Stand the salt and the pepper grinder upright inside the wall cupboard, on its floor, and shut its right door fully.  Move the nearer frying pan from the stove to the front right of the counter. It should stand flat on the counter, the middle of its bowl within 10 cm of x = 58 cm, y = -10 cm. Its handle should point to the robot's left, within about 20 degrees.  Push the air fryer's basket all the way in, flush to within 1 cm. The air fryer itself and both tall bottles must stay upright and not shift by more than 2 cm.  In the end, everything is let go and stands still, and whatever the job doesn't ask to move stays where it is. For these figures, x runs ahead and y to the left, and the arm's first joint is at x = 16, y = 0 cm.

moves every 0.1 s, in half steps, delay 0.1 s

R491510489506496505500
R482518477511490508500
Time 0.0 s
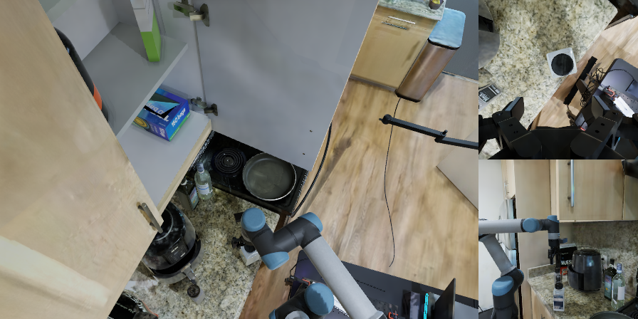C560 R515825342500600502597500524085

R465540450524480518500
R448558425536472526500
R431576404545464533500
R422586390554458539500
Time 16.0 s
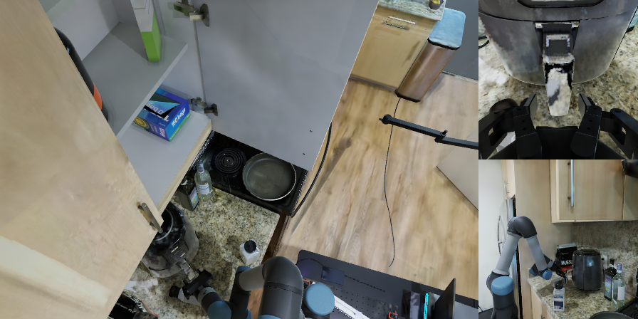C560 R454877319451567556574499567053

R550490410480442466519
R541494419478434462519
R534496428476432461505
R529498435475430460500
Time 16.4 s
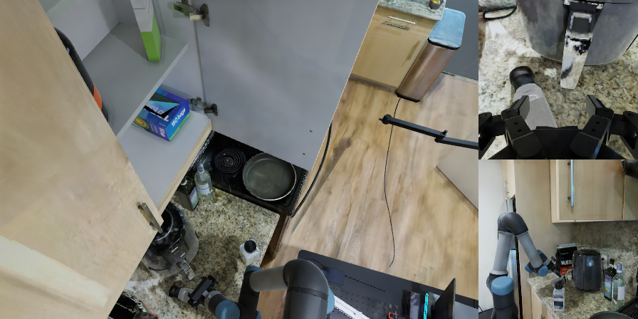C560 R459876309449578537556496583072

R525498441475434463500
R523498448477436464500
R516496460484454474500
R511496474490468483500
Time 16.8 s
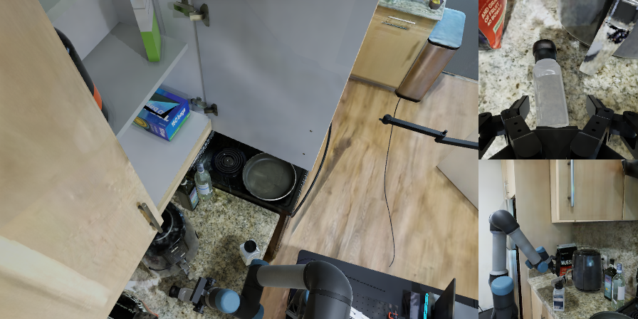C560 R462876302456588516531498595072

R506496485494482491500
R503496492498492496500
R502496497
R501496498
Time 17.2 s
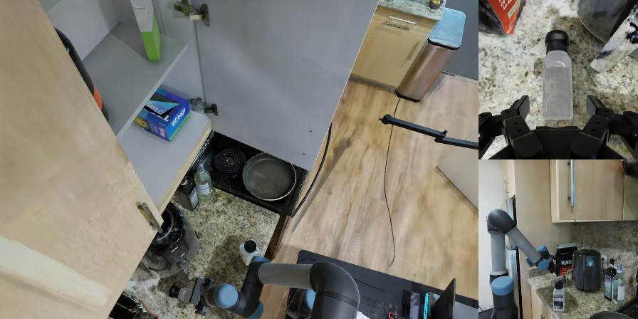C560 R463876300458590511524499597072

hold
hold
hold
hold
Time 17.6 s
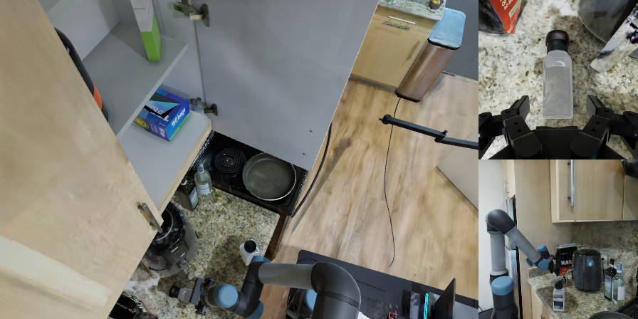C560 R463875300458590511524499597072

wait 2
R489516502
R479532505498498499500
R459562510
R443588514496498495500
R439596513
R442596512
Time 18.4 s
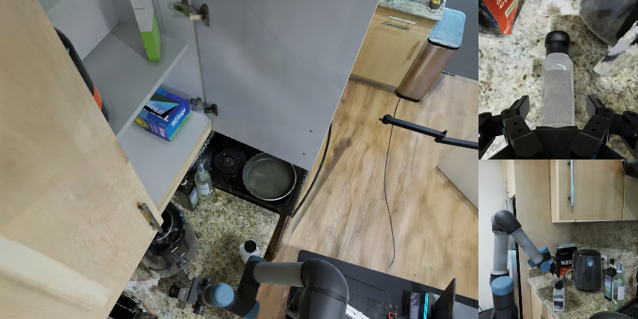C560 R458883302459591510523500597072

R450586511
R457576508
R464566506
R469558505
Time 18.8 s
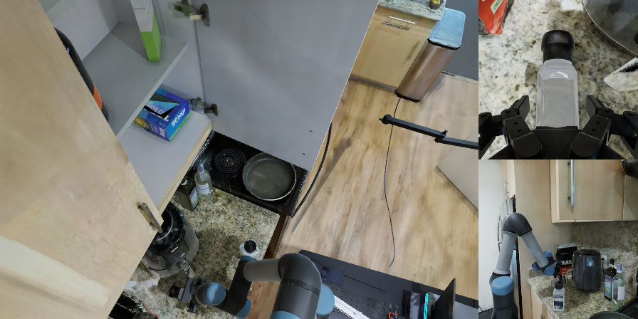C560 R452892303460591509523500597072

R478544504
R486530502
R493518500
R497512500
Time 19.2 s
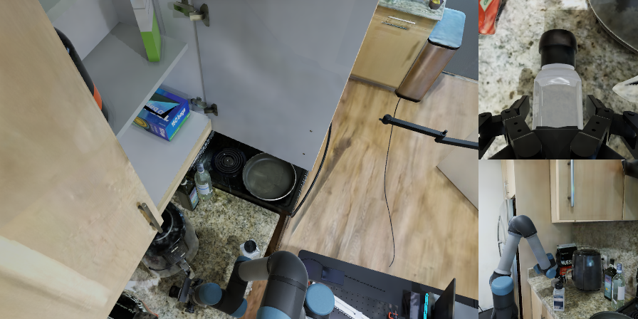C560 R449897304460591509523500597072

R498508499
R500506500
hold
hold
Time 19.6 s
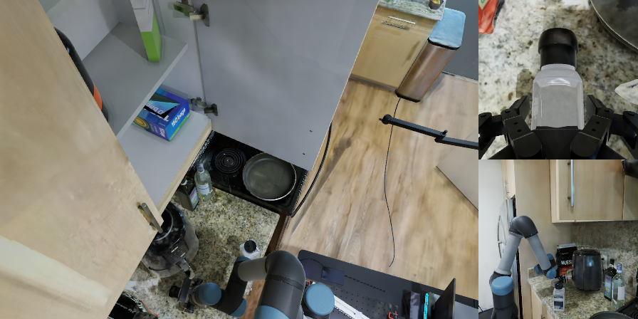C560 R449898304460591509523500597072

hold
hold
hold
R500498500500498500460
R501496498500498500460
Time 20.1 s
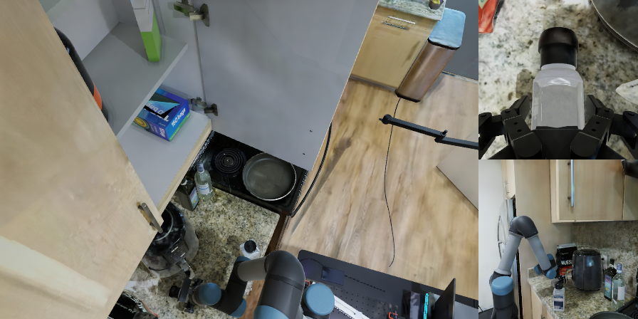C560 R449898304460591509523500597072

R503496500500498500460
R503494500
R503494500500500500460
R504494501500502500460
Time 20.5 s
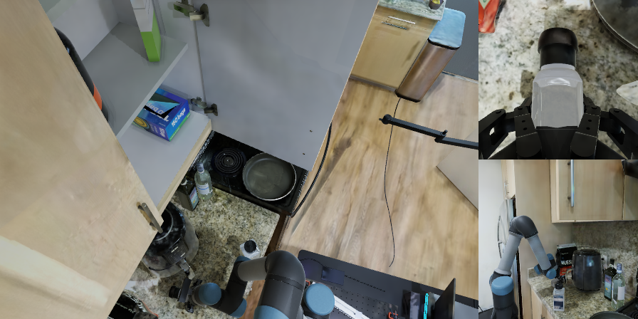C560 R449898303460591509522500598051

R504496501500502500460
R504496501500502500460
R510486500
R516474499
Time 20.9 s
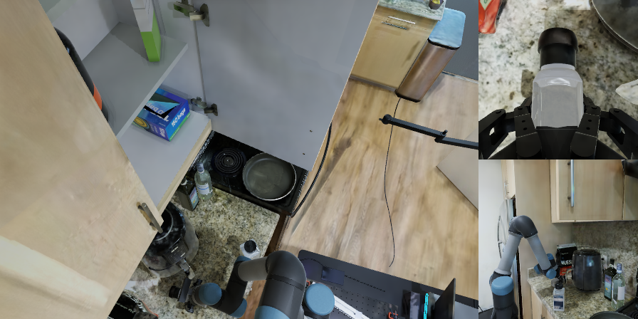C560 R449897303460591509522500598051

R531444495
R546416491
R561386490
R573364488
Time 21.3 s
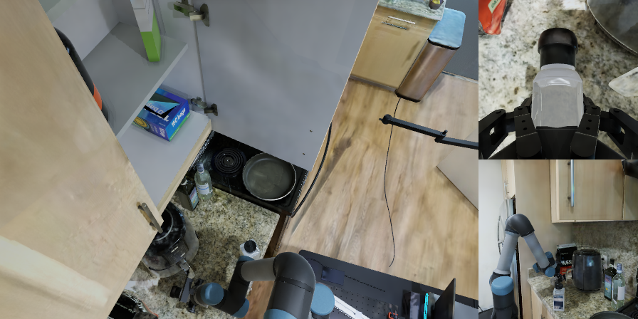C560 R453890303460591509522500597051

R575344492503502507490
R575332495505504513490
R566318508509506526490
R559308518512510535490
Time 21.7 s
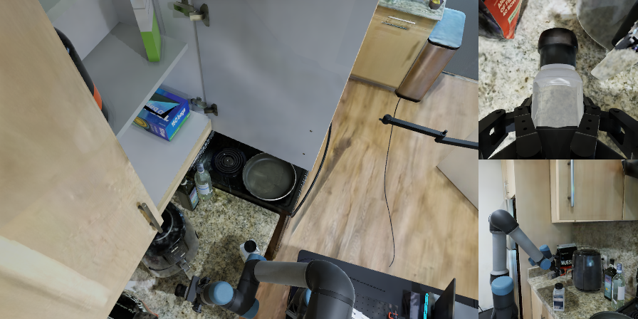C560 R460873302457590510523500597051

R549298531515512548490
R541290539518514554490
R538286547520516561490
R533282553521516564490
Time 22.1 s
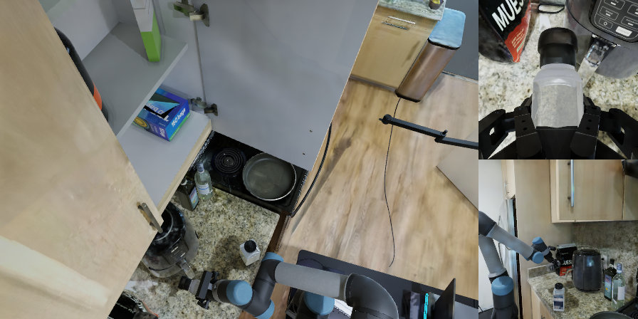C560 R466849305443580517527499596051

R532284562522516565490
R530286571523516564490
R528290584524516562490
R527294596524516562490
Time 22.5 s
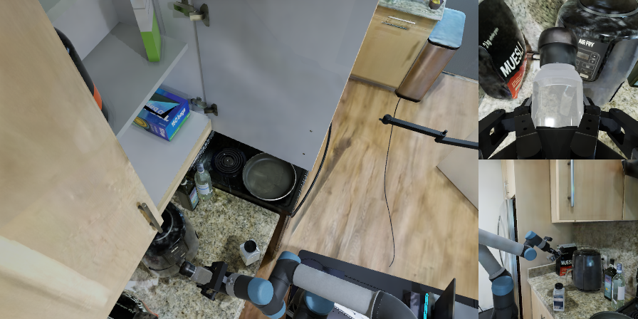C560 R470820314424557529535499594051

R526300607524516559490
R524302618525516557490
R524308628526514556490
R522312637526514553490
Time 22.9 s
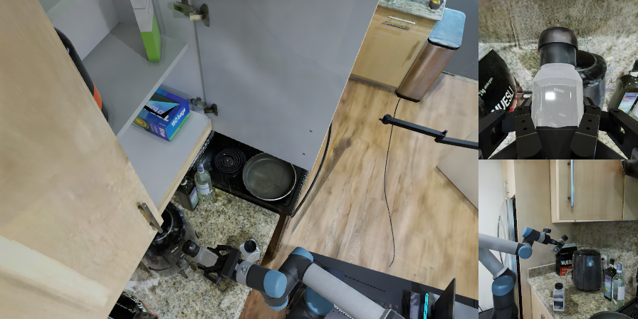C560 R473796327414534539542500591051

R521318646527514551490
R520322650527514549490
R520326654528514547490
R518330656526512546490
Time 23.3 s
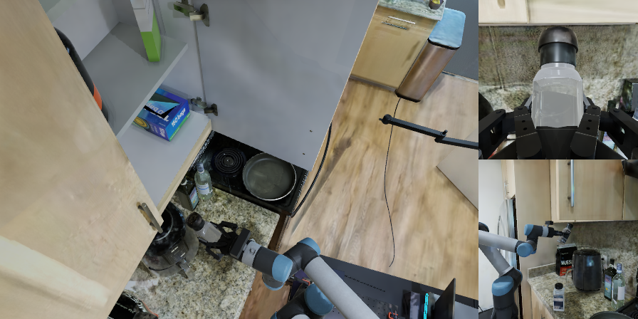C560 R475775344412511547547500588051

R515328654526512546490
R511324649526512546490
R505316637526512543490
R499310625524510542490
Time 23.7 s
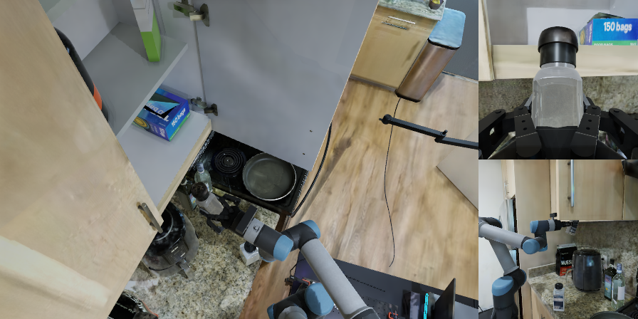C560 R476754362415489551552500586051

R489302608524510539490
R481296595522510538490
R476306574520508534490
R472316556518506530490
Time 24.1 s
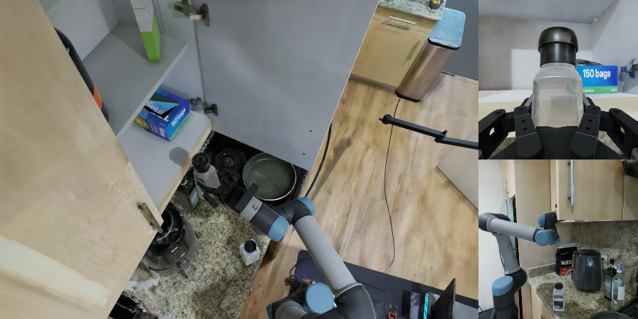C560 R475730375420470553555500583051

R475352539514504522490
R480386525510504517490
R487426515507502510490
R491456509504502505490
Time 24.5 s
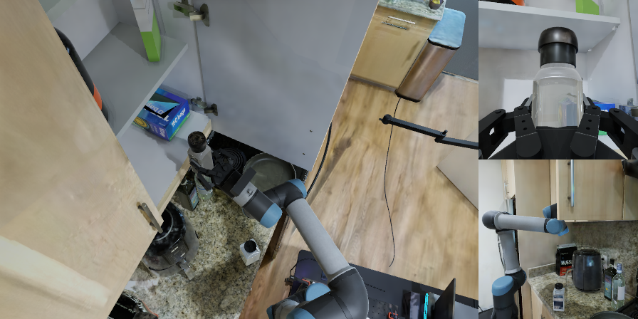C560 R472714379424461552557500582051

R494478505
R496488505
R498494503
R498498503
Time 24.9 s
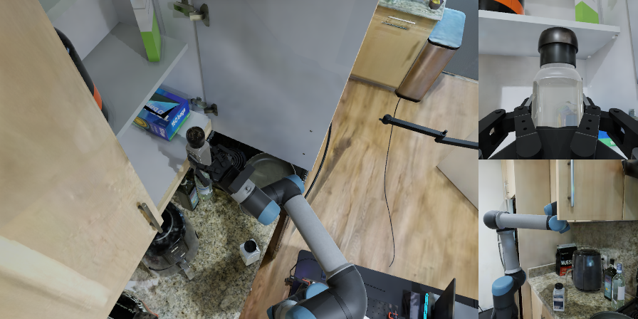C560 R472710380425459552557500582051

hold
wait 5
R487500508
R472502519
R430504546
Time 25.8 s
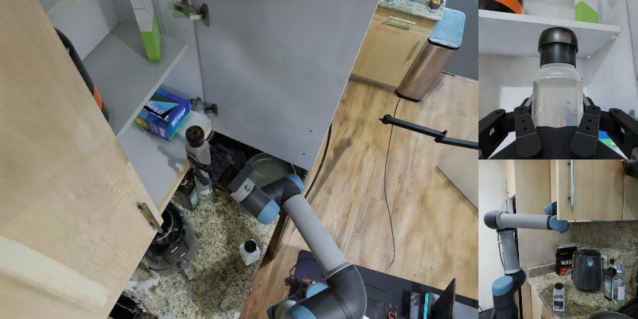C560 R471710381425459552557500582051

R395506570
R372512585
R361520594502502501490
R388532574
